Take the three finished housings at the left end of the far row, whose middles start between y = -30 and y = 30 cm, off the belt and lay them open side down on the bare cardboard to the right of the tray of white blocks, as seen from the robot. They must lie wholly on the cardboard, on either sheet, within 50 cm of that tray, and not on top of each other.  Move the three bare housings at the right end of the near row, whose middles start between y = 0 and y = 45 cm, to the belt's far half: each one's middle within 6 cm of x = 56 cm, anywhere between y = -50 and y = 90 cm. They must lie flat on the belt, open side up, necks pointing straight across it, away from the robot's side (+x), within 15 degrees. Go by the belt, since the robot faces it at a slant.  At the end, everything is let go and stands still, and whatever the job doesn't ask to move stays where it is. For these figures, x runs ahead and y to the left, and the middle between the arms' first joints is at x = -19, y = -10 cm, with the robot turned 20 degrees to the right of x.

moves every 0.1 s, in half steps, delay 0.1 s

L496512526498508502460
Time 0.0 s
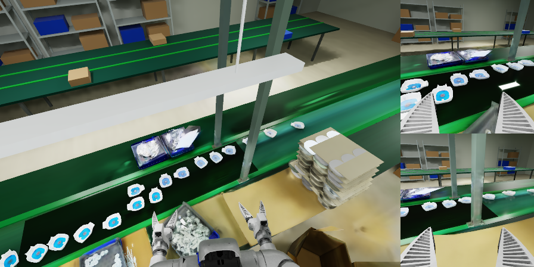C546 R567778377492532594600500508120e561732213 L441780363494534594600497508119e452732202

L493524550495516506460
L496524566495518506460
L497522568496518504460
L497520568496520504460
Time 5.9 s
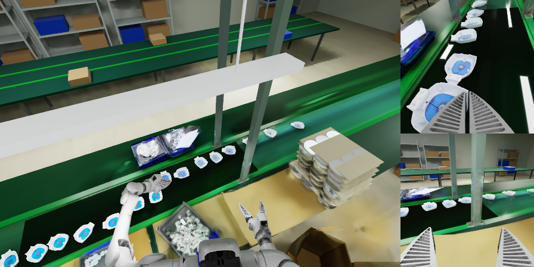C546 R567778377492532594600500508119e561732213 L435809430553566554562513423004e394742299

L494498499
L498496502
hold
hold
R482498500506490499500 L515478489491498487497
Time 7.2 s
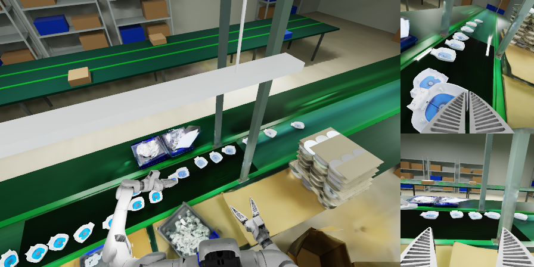C546 R550777377460515590591493542119e575742218 L451792419577550540560464429004e392737302

R459492510514474497500 L547460470479496468497e496494500
R461490510514474497500 L549462469479498466497e496494498
R461490512516474498500 L537466471481498470497
R461488512516474498500 L541464472481498470497
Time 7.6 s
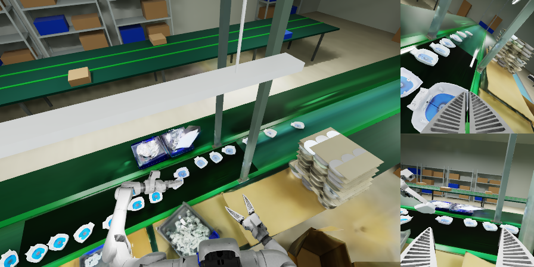C546 R541776378444507582581487557119e582751226 L461783413587536535550441437004e393738301

R461486512516474498500 L549464469479498468497
R462486514516474498500 L549464469479496468497
R462484514516474498500 L549464467479498468497e506516484
R460482514516476498500 L552468465477500468497e504514484
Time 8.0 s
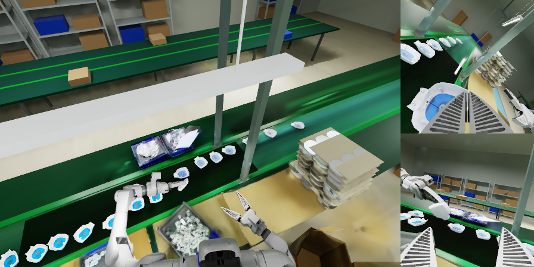C546 R533774380429500571569479569119e588759237 L471773407593519533534422447004e394743299

R459480512516474500500 L541468470479498470497
R461478512516474500500 L543464470479496468497
R462478514516474498500 L549464467477498466497
R462476514516474498500 L550464465477500466497e515530473
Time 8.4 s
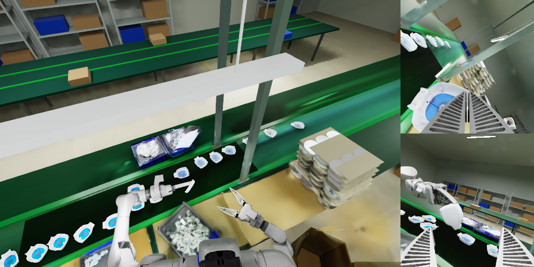C546 R525771382417494556555471578119e593766251 L479765401594503533516410461004e397748295

R464474515518474498500 L549462467479498468497e511524471
R466472515518474498500 L539466474481496472497
R472472515516478498500 L537466473481498470497
R483478512510486499500 L526480480488500481497
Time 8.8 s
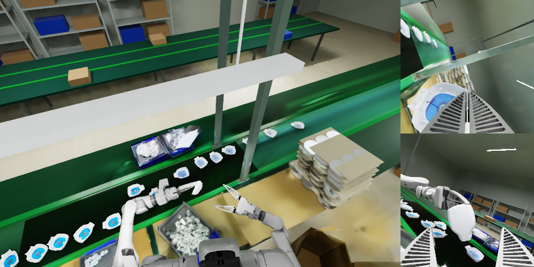C546 R518767384409491540540461583119e596771266 L488756396592486536495404474004e400754290

R487482509508488499500 L522482484489500485497e488490481
R487486505508486499500 L519474486490498483497e480480480
R489486507508486499500 L511486493489496487497
R491488507508490499500 L511488493491498489497
